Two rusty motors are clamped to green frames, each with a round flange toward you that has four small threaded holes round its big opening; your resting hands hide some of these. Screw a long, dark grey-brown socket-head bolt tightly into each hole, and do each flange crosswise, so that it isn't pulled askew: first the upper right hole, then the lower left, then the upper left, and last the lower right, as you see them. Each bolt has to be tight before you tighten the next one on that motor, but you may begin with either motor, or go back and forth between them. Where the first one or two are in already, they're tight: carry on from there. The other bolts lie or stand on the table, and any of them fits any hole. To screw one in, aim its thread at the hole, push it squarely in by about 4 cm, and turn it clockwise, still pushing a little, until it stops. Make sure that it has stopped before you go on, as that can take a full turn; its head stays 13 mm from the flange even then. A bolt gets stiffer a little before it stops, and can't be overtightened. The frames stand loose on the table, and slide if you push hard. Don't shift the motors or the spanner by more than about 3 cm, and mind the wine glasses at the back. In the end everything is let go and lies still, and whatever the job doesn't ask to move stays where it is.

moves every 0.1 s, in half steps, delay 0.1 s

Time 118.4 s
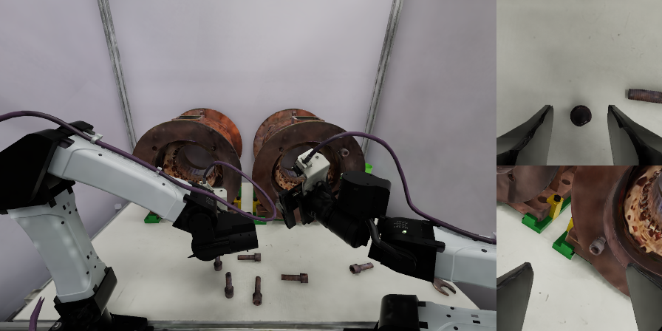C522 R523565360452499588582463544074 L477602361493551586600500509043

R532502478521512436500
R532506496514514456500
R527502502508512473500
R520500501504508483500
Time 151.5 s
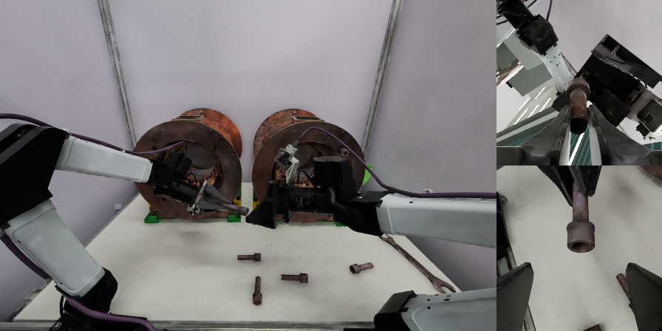C522 R501574356410517540543527586074 L487577365592538491533438571014

hold
R492484509503502505500
R486468517508506509500
R473468525508506509500
R464472529508506509500
R458486533503506508500
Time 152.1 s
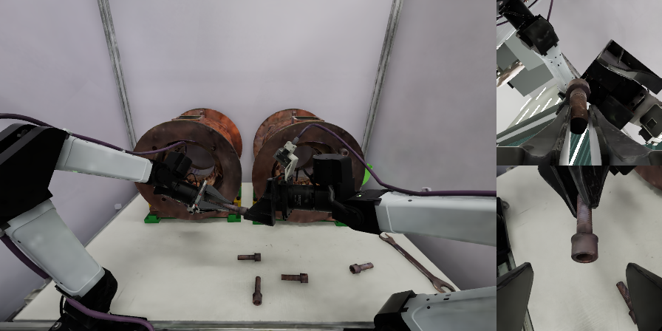C522 R499571356409514540542525587074 L487577365592538491533437571014

R460494531499506507500
R468494528499506507500
R476490524502506507500
R488502514500506503500
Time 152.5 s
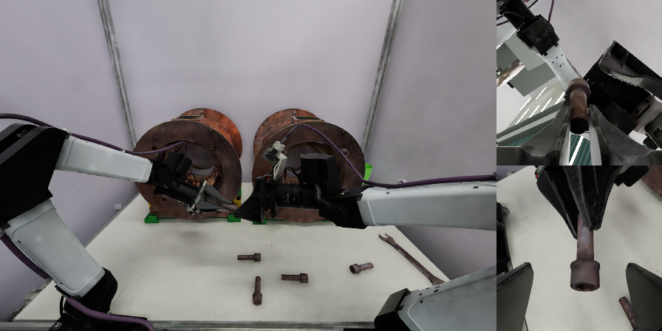C522 R493572359409514539541525588074 L487577365592538491533438571014

R496518505496504499500
R499518504496504499500
R500518506496504499500
R500518506496504499500
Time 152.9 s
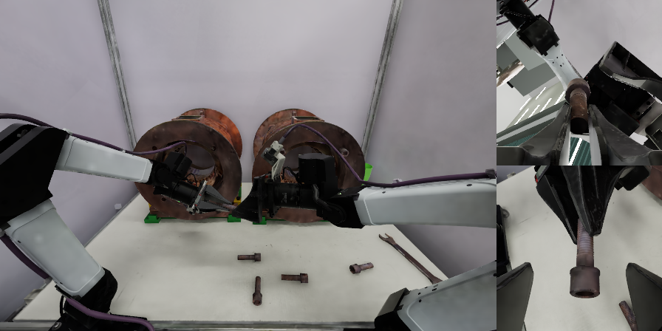C522 R493572359409514539541525588074 L487577365592538491533438571014

R502518507496506499500
R502518507496506499460
R502518507496506499460
R500518506496504499460
R500516503496504499464
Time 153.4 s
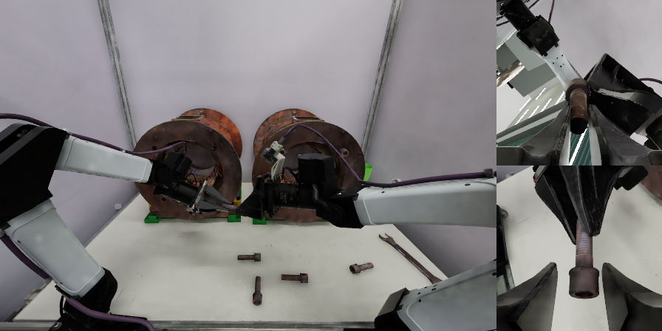C522 R493572360409514539541525588034 L487577365592538491533438571013

R502512501496502499469
R501506498497500500480
R501506496497500500480
R500506497497500500480
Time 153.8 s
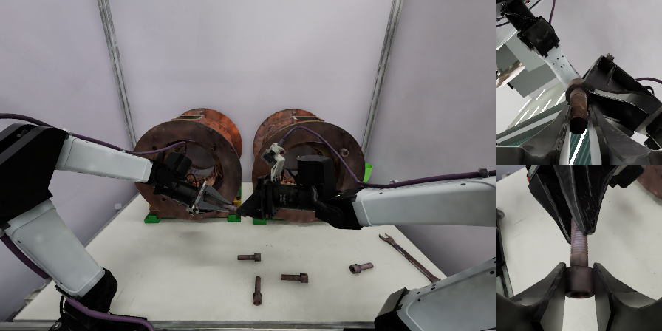C522 R493573360410514540543525587021 L487578365592539491533438571013

R501504498
R500504497
R500504497
R501504498
R501504498
R500504497
R501504498
R501504498
R501504498
R501504498
R501504498
R501504498
R501504498
R501504498
R501504498
R501504498
R501504498
R500504497
R500504497
R501504498
R501504498
R500504497
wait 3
L502498501501500498537
L502498501501500498537
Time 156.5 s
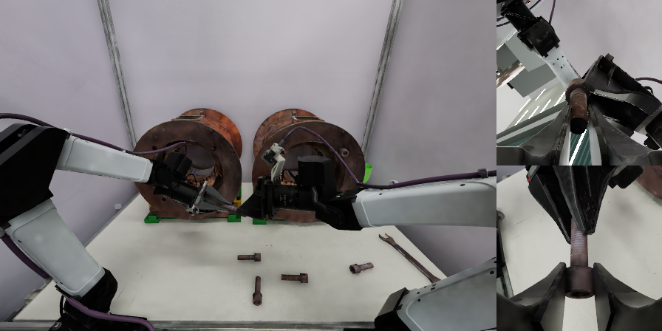C522 R493574361410514541543526586021 L487578365592539491533438571015

L500498500500500500532
R495476506510498504490 L497508492493500502500
R492460509516498509490 L496512489492500503500
R491450513519498511490 L495516488490500505500
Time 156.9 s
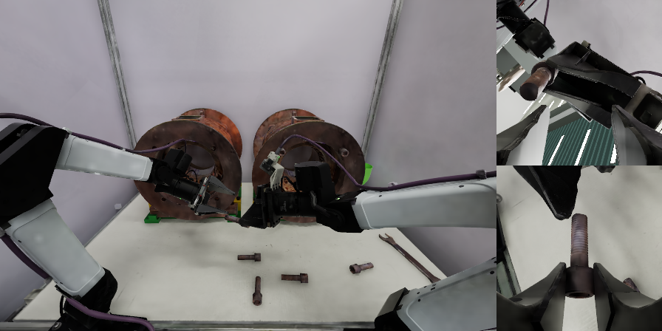C522 R494580358411523540545532583021 L488575367593537493531434569050

R490450515519498511490 L495516488492500503500
R490450515519498511490 L488514490492500503500
R491452513519498511490 L479510490492500503500
R495458509515498510490 L461504496492500503500
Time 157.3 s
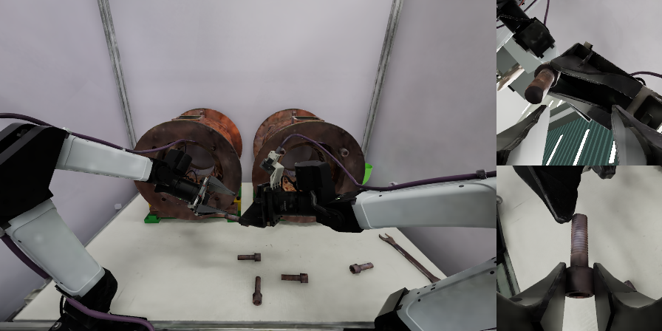C522 R494579359411521540545530584021 L487576367592537493531436570050

R500470506512500508490 L449496498
R513478501506500505490 L460492491506496500524
R524488494 L478486483515494495524
R545496497510506498490 L512490465530482489517
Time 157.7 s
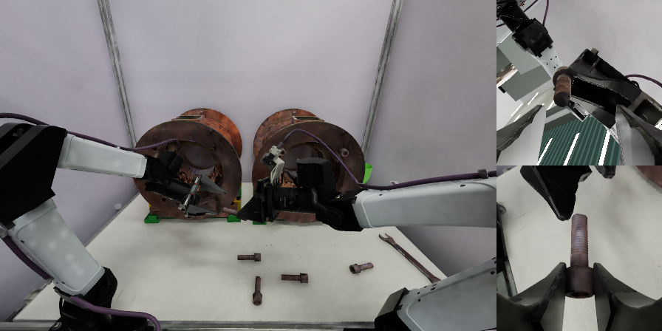C522 R493575359409516539542527586021 L481576368592538496529438573064

R564510503514514493490 L535498459542470486500
R601540518526530480490 L556502466557452480500
R628572532533544468490 L565490493569436475500
R652590550542558452490 L561478518577422469500
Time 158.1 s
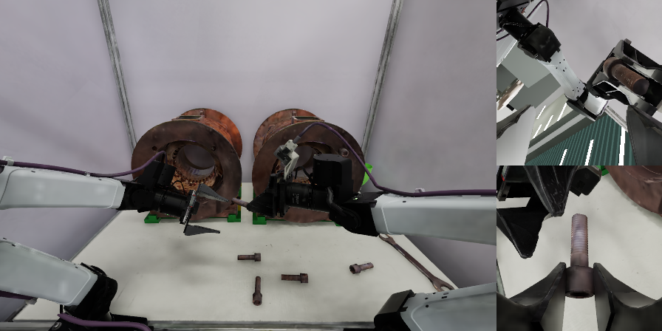C522 R501570360412508546547516587021 L485579355594533508521425562073

R666596565550570443490 L551464536580414463500
R674596571550578430490 L532454552568418464500
R678596573550582424490 L514448560556426466500
R681590572544586416490 L498442567539440470500
